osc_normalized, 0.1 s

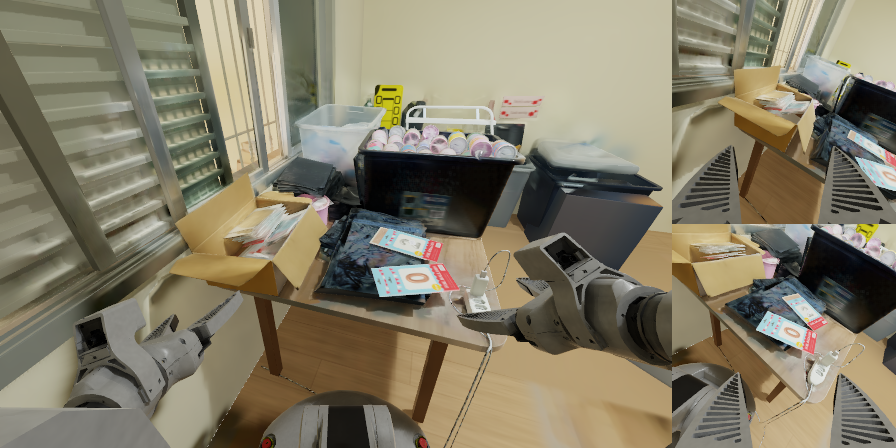R 107 -254 288, 75 4 -66, 34 -88 33, 119. L 118 265 261, 94 1 -35, 13 -94 31, 119. Base. Camera -237 24 649, 86 0 -50, 0 -100 0

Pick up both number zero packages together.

[0.000, 0.000, 0.000, 0.000, 0.000, 0.000, -0.98, 0.000, 0.000, 0.000, 0.000, 0.000, 0.000, -0.98, 0.029, 0.003, 0.000]
